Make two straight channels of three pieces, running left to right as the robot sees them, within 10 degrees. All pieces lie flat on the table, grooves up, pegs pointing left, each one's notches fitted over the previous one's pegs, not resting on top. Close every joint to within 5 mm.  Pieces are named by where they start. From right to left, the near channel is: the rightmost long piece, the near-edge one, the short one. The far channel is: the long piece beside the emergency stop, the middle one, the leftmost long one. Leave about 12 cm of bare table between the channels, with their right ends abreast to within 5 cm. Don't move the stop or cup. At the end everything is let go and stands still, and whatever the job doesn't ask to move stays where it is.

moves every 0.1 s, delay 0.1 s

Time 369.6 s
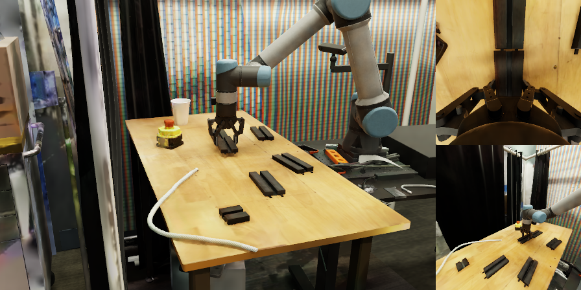C519 R508627617500600500599500517060

R500505501
R500505502
R500505502
R501505502
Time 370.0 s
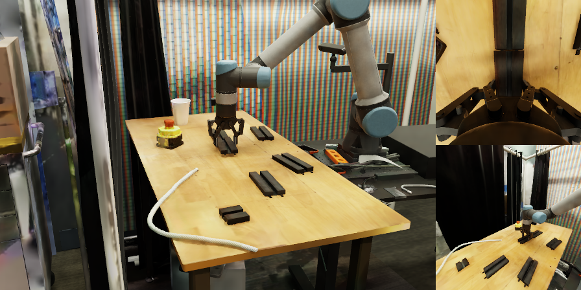C519 R508628617500600500599500517060

R501505501
R501505501
R500505501
R500505502
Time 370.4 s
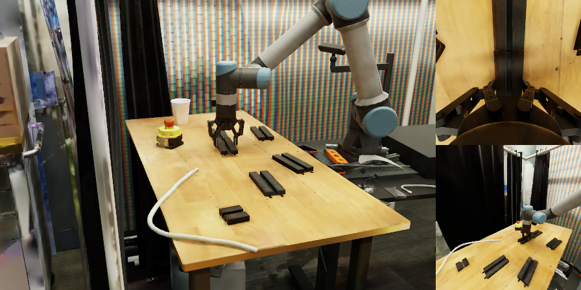C519 R508629618500600500599500517060

R500506502
R500505502
R501505501
R501504501
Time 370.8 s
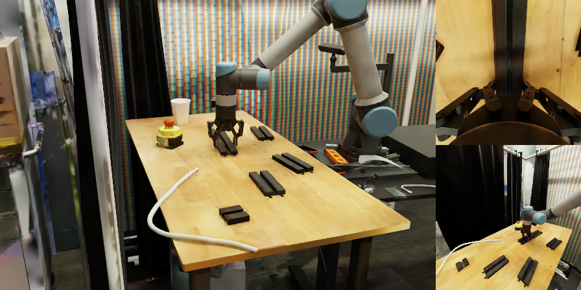C519 R508630618500600500599500517060

R501503500
R500502500
R500502500
hold
hold
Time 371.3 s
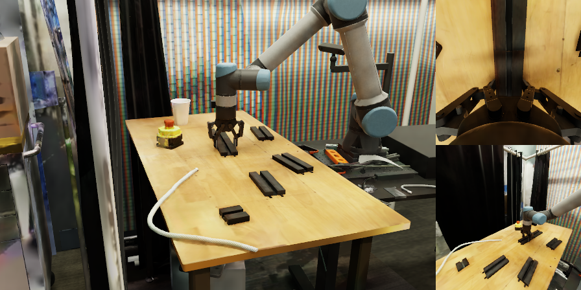C519 R508631618500600500599500517060

hold
hold
R500500500500500500525
R500500500500500500525
R500500500500500500525
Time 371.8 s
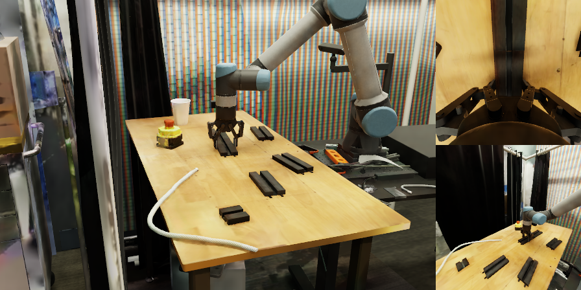C519 R508631618500600500599500517063

R500500500500500500518
R500486500500500500505
R500472500
R514463490500493500500
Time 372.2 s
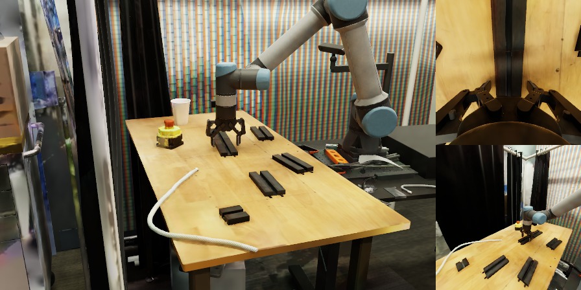C519 R508628618500600500599500517085

R528464480500486500500
R525477482500487500500
R511489492500494501500
hold
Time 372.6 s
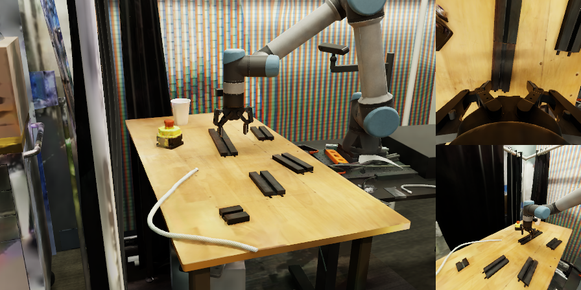C519 R515618613500600500596500529085

hold
hold
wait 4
R512502486500499500500
R545508453500496500500
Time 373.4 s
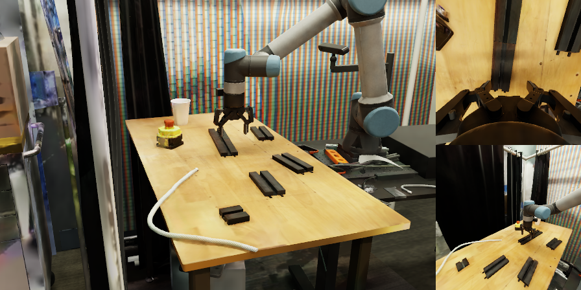C519 R516618613500600500596500529085

R588515419500492500500
R620520408500489500500
R583513443500492500500
R575513461500493500500
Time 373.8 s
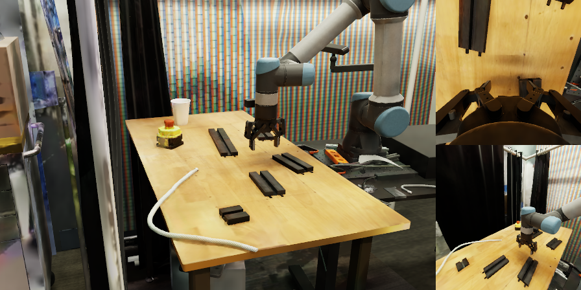C519 R546623587500600500592500539085

R553510477500496500500
R545509481500497500500
R510501495
hold
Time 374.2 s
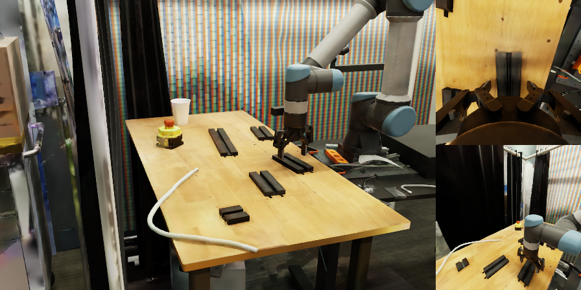C519 R565626579500600500590500543085

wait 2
R499506500
R500512500
R501516500500499500500
R501512500
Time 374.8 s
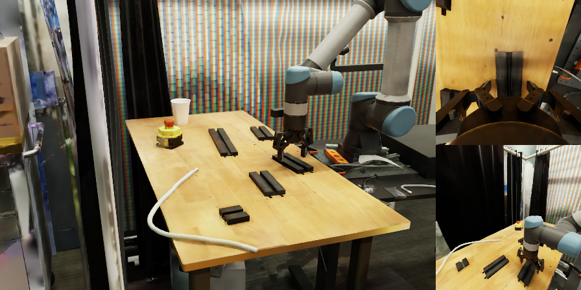C519 R564629579500600500590500543085

R501507500
R501503500500500500474
R501502500500500500474
R501502500500500499475
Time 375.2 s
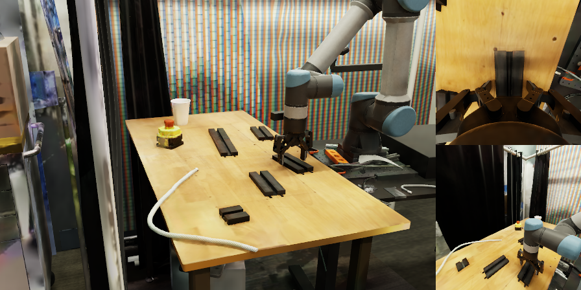C519 R564631579500600500590500544075

R501502500500500499491
R502499500
hold
hold
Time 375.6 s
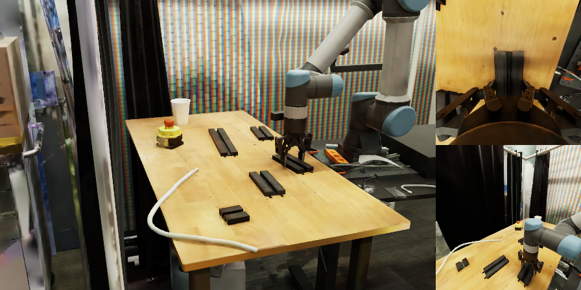C519 R565631579500600500590500544060

hold
hold
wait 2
R500486500500500500460
R500472500500500500460
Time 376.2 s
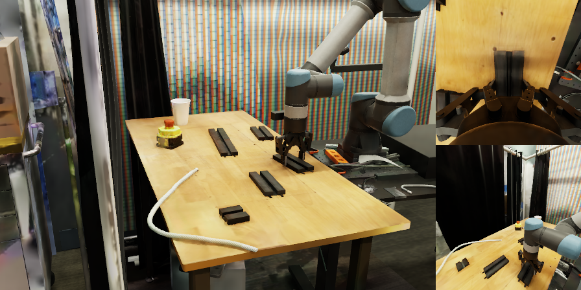C519 R565630579500600500590500544060

R495463517500507500460
R491465534500515500490
R491478530500513501490
R496490512500506501490
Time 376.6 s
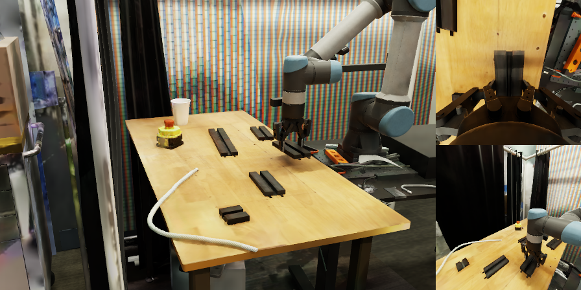C519 R563619586501600500594499534060

hold
hold
hold
hold
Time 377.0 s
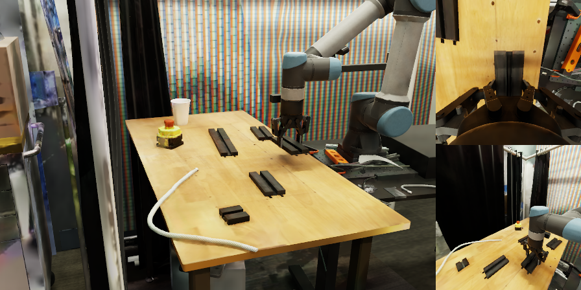C519 R563618587500600500595500532060

R496501508
R487506528500503500490
R478512554500507500490
R476516574500510500490
R481517581500510500490
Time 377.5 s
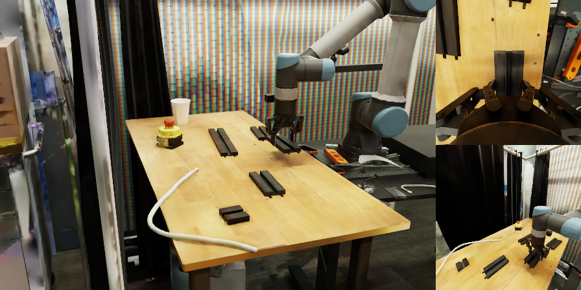C519 R558620600500600500596500527060

R488515573500509500490
R495511550500506500490
R499506523500503500490
R501503506
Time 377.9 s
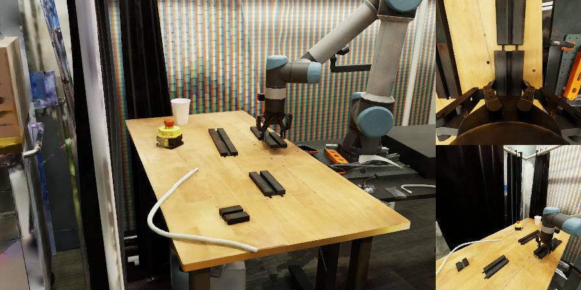C519 R553625623500600500599500517060

R500501500
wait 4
R500503501
R500505502
R500506503
R500505503
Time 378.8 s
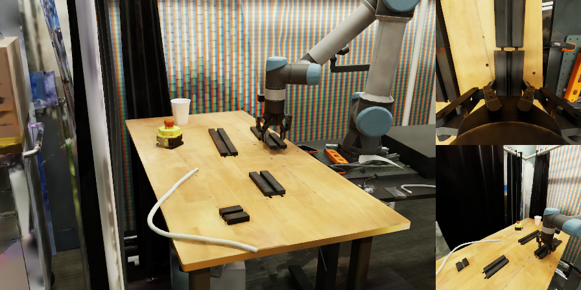C519 R553626624500600500599500517060

R500504503
R500504502
R500504502
R500504502
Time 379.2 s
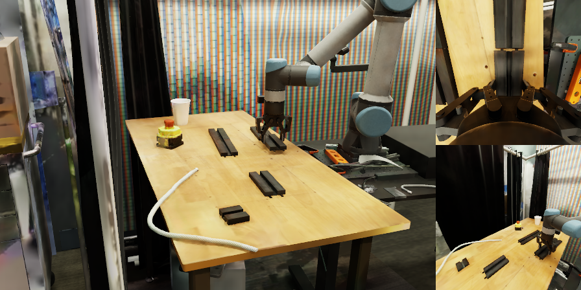C519 R553628625500600500599500517060

R500502502
R500502501
R500502501
R500503502
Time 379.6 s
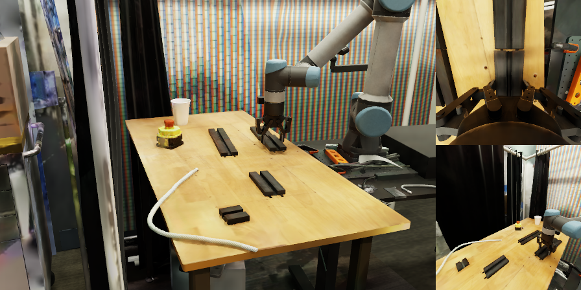C519 R553629625500600500599500517060

R500502502
R500503502
R500502501
R500503502
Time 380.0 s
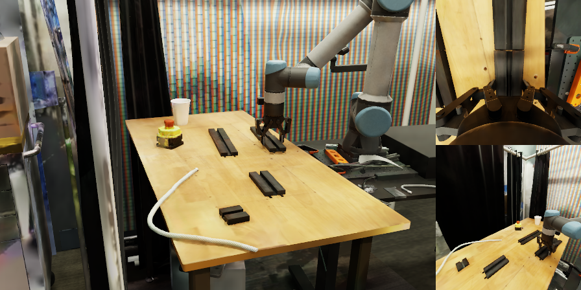C519 R553629625500600500599500517060

R500502501
R500503502
R500503501
R500502501
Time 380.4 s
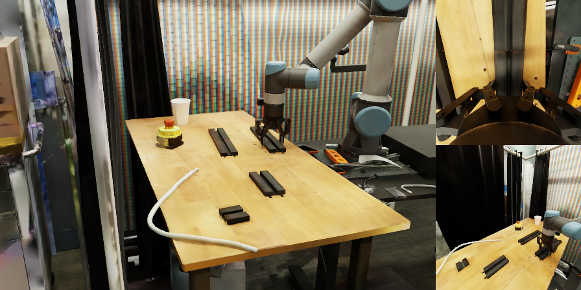C519 R553630626500600500599500517060

hold
hold
hold
hold
R500500500500500500525
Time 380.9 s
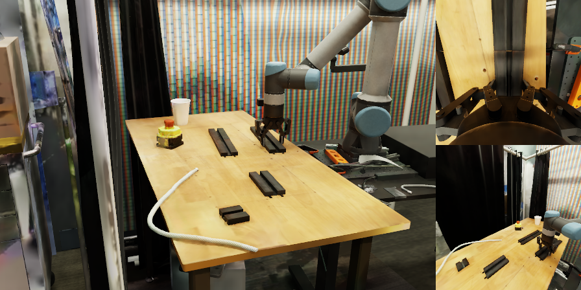C519 R553631626500600500599500517060

R500500500500500500525
R500500500500500500525
R500500500500500500518
R500486500500500500505
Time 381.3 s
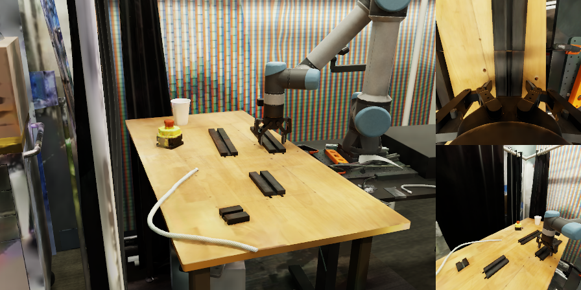C519 R553631626500600500599500517082

R500472500
R497463483500498500500
R494465466500496500500
R494478470500496500500
